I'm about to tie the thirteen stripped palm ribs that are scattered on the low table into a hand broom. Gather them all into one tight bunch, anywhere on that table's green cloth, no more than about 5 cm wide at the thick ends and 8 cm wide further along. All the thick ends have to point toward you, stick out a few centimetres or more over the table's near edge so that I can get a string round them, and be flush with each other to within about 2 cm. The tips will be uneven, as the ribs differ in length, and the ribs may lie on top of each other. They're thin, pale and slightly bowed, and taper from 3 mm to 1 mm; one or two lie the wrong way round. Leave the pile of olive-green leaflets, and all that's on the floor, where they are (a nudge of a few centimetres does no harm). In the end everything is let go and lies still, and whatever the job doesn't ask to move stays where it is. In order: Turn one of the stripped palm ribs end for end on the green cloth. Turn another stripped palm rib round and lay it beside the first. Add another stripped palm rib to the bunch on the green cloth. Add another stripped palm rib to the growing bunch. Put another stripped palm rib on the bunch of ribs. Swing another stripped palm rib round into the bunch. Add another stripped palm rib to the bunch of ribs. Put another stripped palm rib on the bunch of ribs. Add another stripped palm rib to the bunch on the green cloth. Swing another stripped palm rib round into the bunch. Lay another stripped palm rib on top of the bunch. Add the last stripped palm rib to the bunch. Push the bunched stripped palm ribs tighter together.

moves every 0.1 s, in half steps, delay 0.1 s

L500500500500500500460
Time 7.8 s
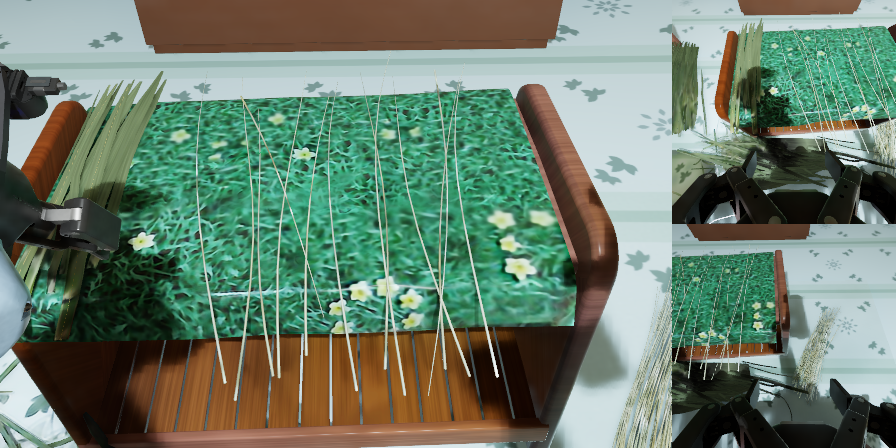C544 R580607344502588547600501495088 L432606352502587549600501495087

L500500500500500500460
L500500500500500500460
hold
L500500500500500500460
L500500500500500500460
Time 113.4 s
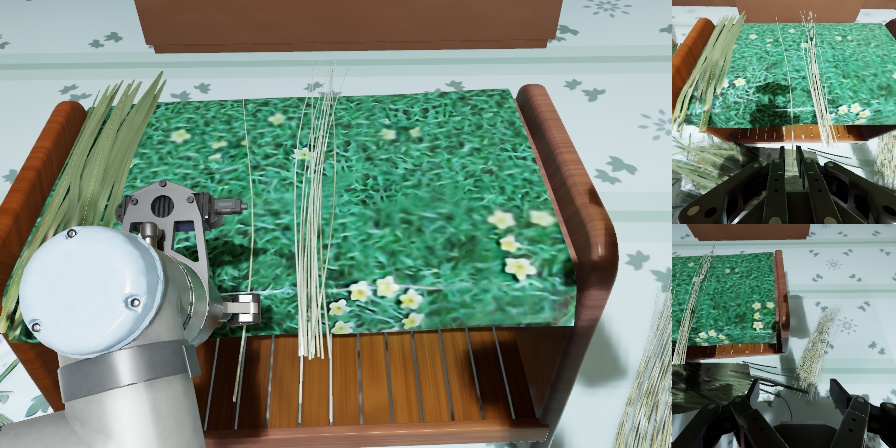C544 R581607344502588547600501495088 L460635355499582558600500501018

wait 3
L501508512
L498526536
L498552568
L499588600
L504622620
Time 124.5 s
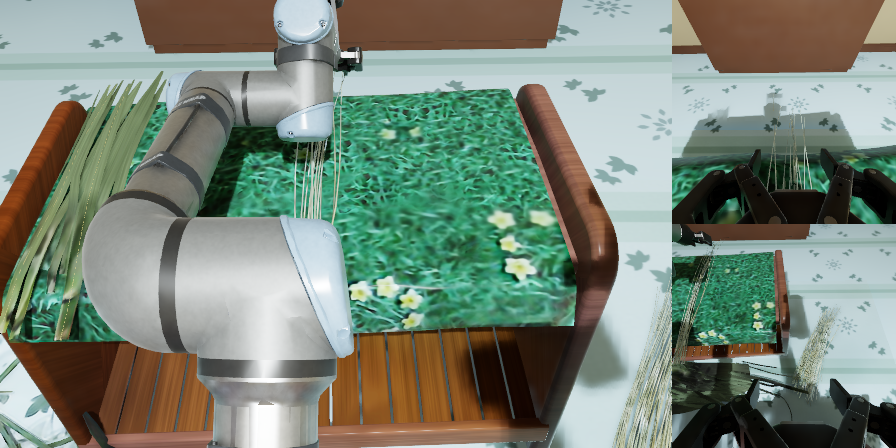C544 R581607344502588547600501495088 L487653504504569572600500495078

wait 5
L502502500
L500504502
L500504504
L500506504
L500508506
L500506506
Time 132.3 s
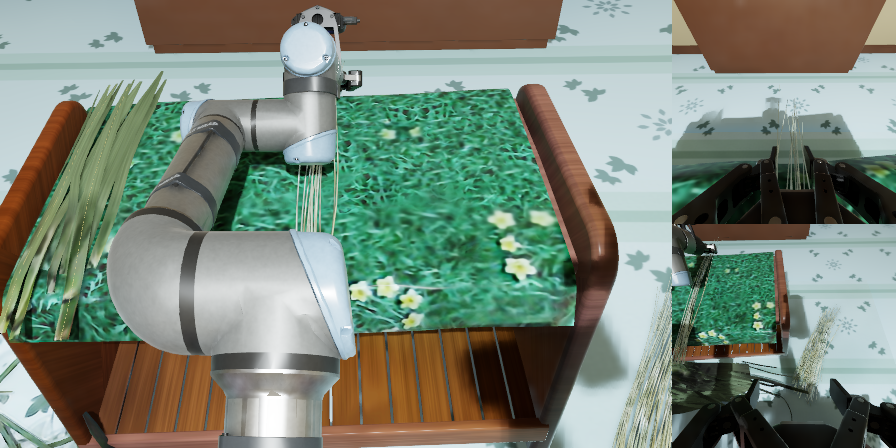C544 R581607344502588547600501495088 L488666511505567574600500494027

L500494500
L500496500
hold
hold
hold
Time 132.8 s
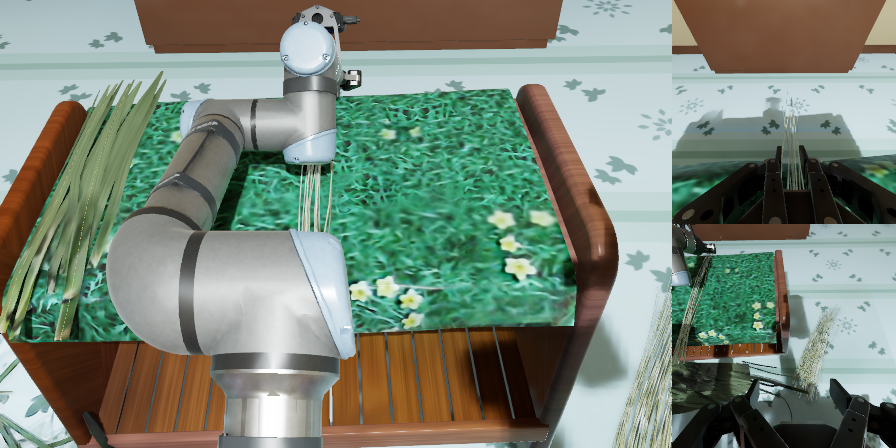C544 R581607344502588547600501495088 L488666511505567574600500494026

hold
hold
hold
hold
hold
hold
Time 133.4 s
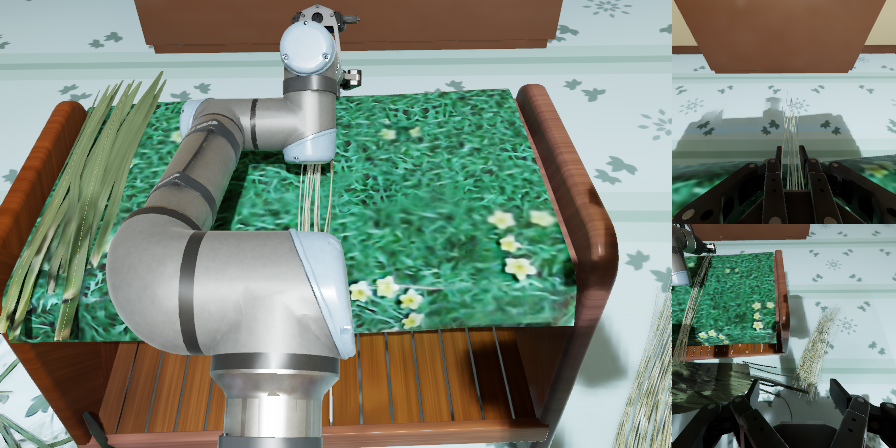C544 R581607344502588547600501495088 L488665511505567574600500494026

hold
L500500500500500500524
L500500500500500500524
L499460478500500500524
L497420456500500500524
L497422458500500500511
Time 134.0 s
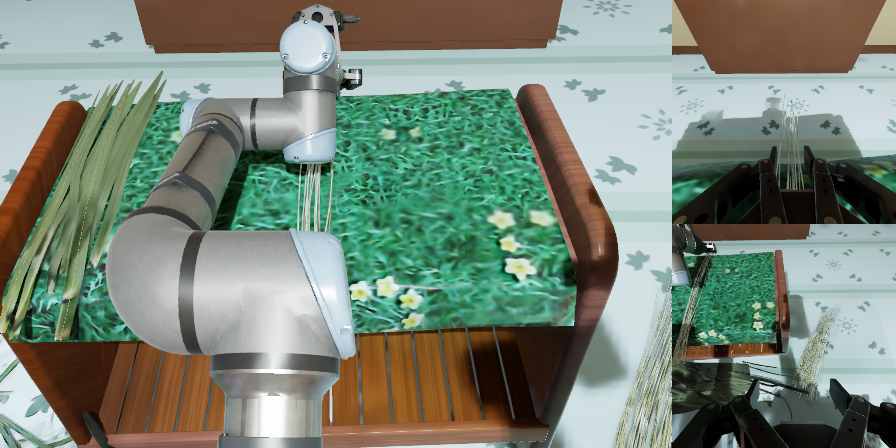C544 R581607344502588547600501495088 L488662509505567574600500494050

L498438464
L499462478
L499482488
L500492494
L500498496
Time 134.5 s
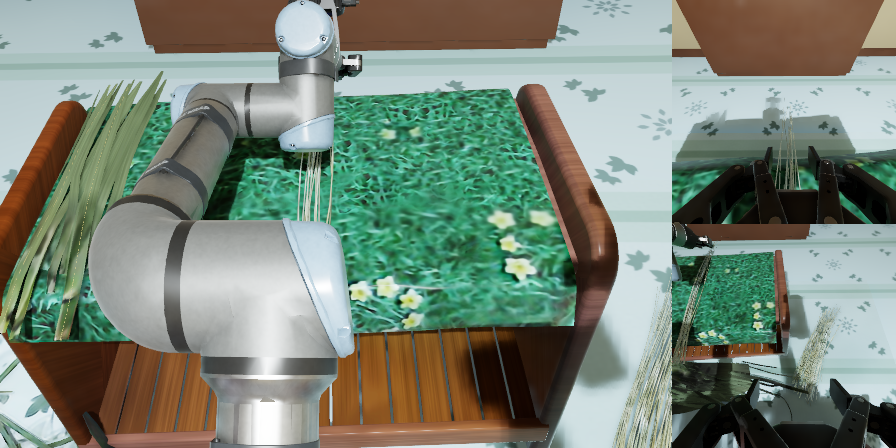C544 R581607344502588547600501495088 L487655506505567574600500494050

hold
hold
hold
L500496496
L499480486
L500456466498500500500
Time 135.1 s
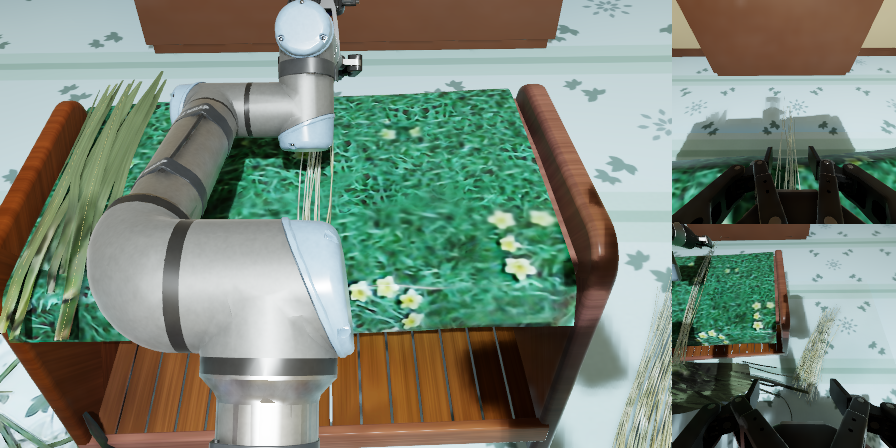C544 R581607344502588547600501495088 L487655505505567574600500494050

L500428442
L502400412494500500500
L502376380494500500500
L504358345492500501500
L504348311490500501500
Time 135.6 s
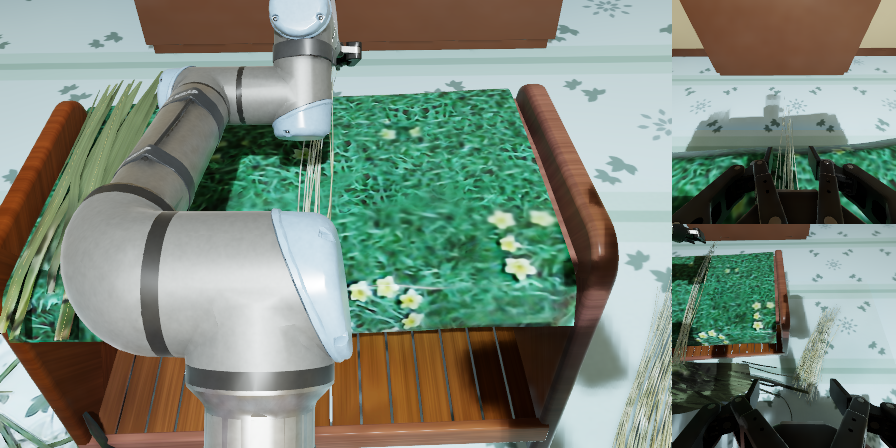C544 R581607344502588547600501495088 L487639491505569572600500494050

L503346275490498501500
L502382317492498501500
L500388294492498501500
L499398268490500501500
L498424312492500501500
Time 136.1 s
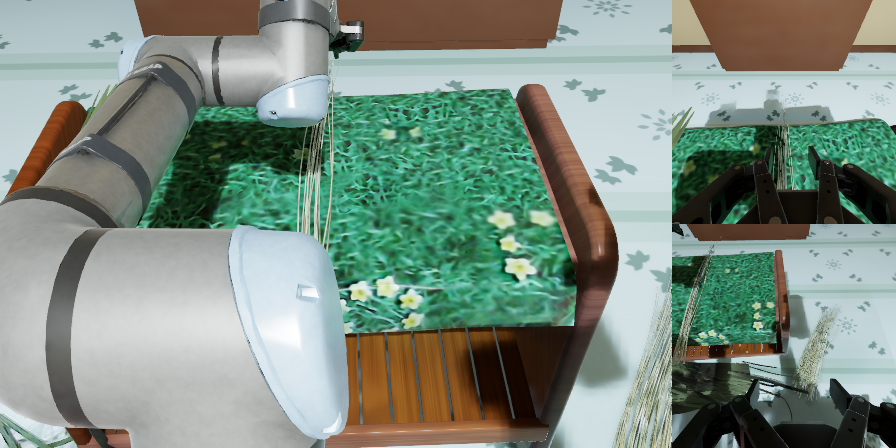C544 R581607344502588547600501495088 L487620460504572569600500495050

L495428276492500501500
L493442246490500501500
L494460294492500501500
L492470260492500501500
L491490238490500501500
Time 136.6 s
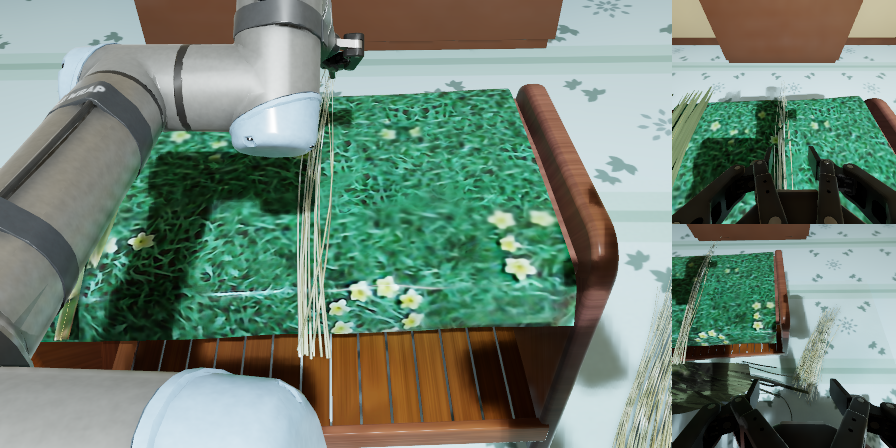C544 R581607344502588547600501495088 L486611430504575566600500495050

L492498288492500501500
L490514264492498501500
L488534252492498501500
L486554232490498501500
L488550288492500501500
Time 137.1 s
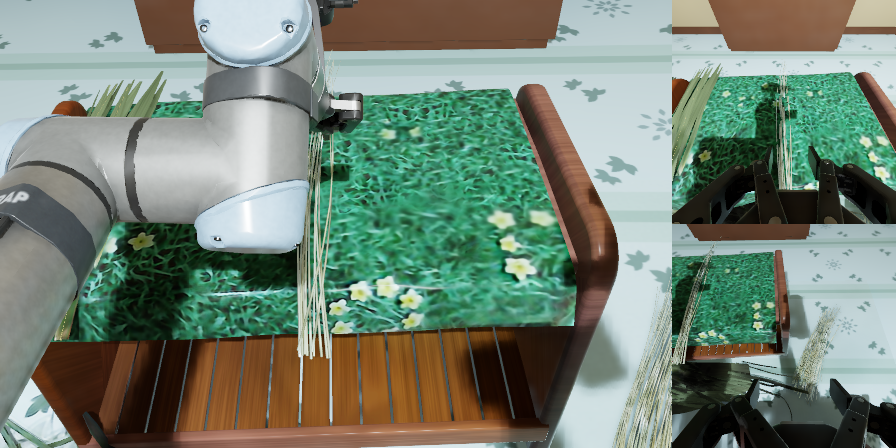C544 R581607344502588547600501495088 L484612393503578563600500496050

L488566290492500501500
L487578300492500501500
L487590302492500501500
L488594312492500501500
L489592336494500500500
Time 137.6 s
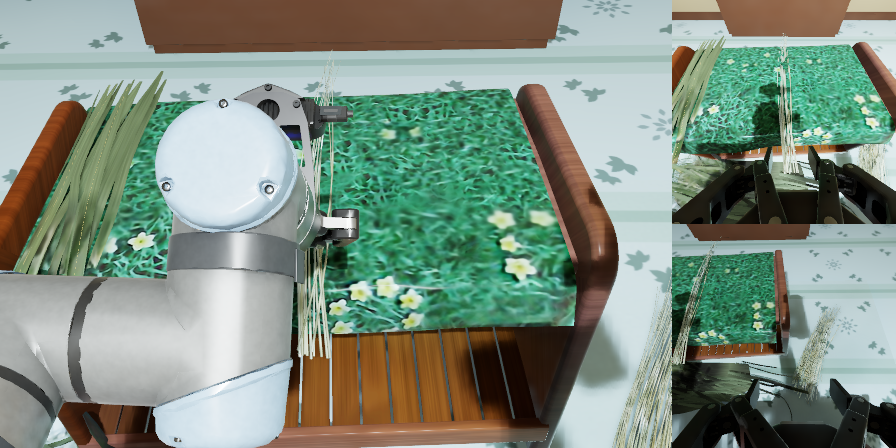C544 R581607344502588547600501495088 L482623362503580559600500496050

L491582368
L494562404
L496542440
L498524466
L499512484
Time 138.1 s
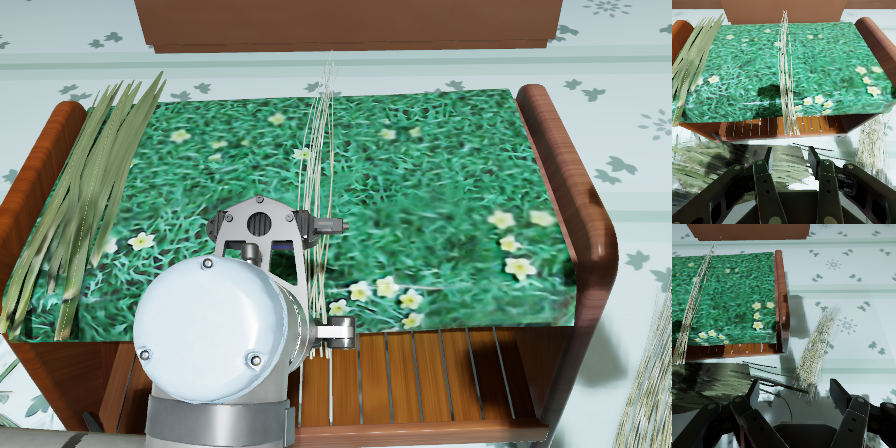C544 R581607344502588547600501495088 L481633345502581558600500496050

L500506494
hold
hold
hold
hold
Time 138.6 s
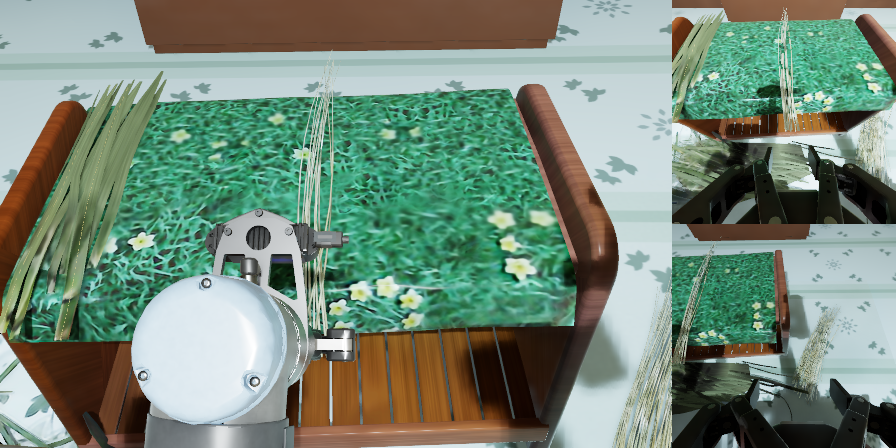C544 R581607344502588547600501495088 L481633344502581558600500496050

hold
hold
hold
hold
hold
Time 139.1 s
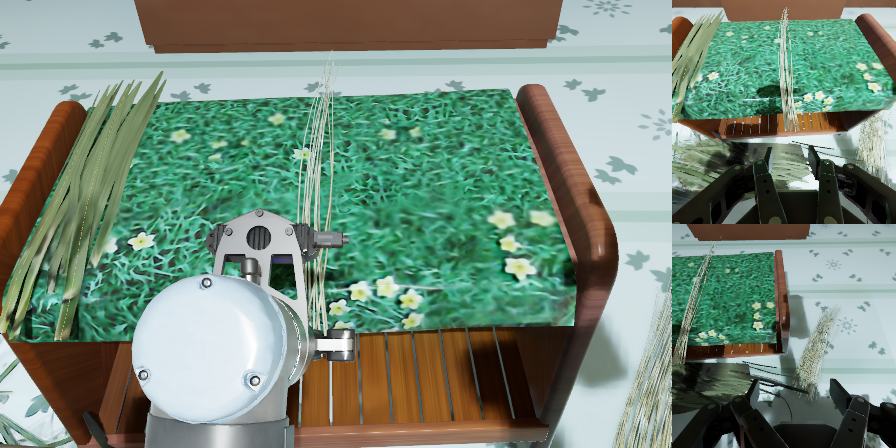C544 R581607344502588547600501495088 L481634344502582558600500496050

hold
hold
hold
hold
hold
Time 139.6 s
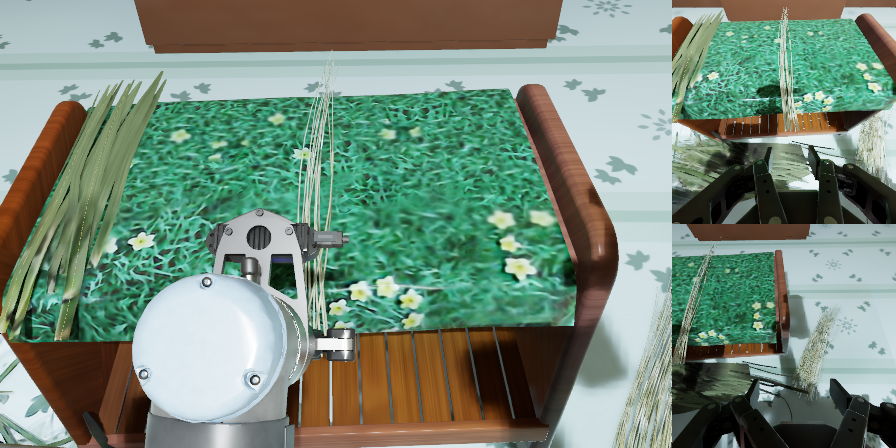C544 R581607344502588547600501495088 L481634344502582558600500496050

done
